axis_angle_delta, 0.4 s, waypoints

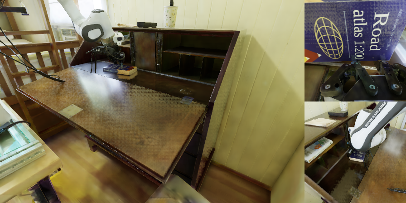R 695 78 18, 39 9 -92, -21 98 0, 39. Camera -9 -693 285, 72 50 -47, 57 -82 1

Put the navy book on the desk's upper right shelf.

position: -0.4 -2.4 -0.8; rotation: -0.17 0.69 0.70 5.4; gripper: 8.8
